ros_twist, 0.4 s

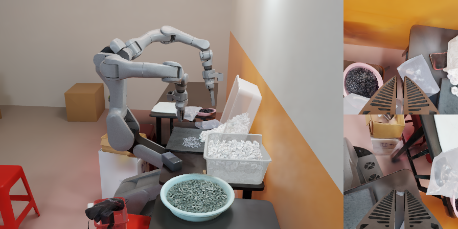R 342 270 41, 0 34 -94, 34 88 32, 22. L 557 384 125, 17 -6 -98, 9 -99 8, 17. Camera 492 -1764 819, -10 93 -34, 99 10 0

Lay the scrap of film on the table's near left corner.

right_twist: {linear: {x: 0.000, y: 0.000, z: -0.047}, angular: {x: 0.00, y: 0.00, z: 0.00}}
right_gripper: {position: 0.017}
left_twist: {linear: {x: 0.000, y: 0.000, z: 0.000}, angular: {x: 0.00, y: 0.00, z: 0.00}}
left_gripper: {position: 0.018}
